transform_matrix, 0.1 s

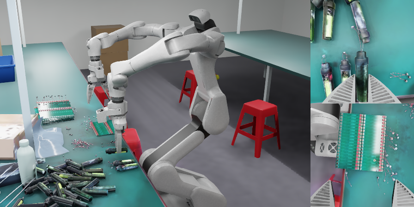R 321 -329 130, -1 14 -99, 100 8 0, 119. L 343 188 65, 2 0 -100, -10 -100 0, 23. Base. Camera 694 1629 830, -33 -88 -34, -94 35 0
right matrix: -0.084 0.996 -0.009 0.321 0.986 0.084 0.142 -0.329 0.142 0.003 -0.990 0.130; gripper: 0.119
left matrix: 0.995 -0.099 0.017 0.343 -0.099 -0.995 0.000 0.188 0.017 -0.002 -1.000 0.065; gripper: 0.023
base: 0.000 0.000 0.000

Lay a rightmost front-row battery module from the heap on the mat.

right matrix: -0.083 0.996 -0.009 0.321 0.987 0.084 0.139 -0.330 0.140 0.002 -0.990 0.130
left matrix: 0.997 -0.082 0.015 0.336 -0.082 -0.997 0.004 0.186 0.015 -0.006 -1.000 0.065; gripper: 0.015
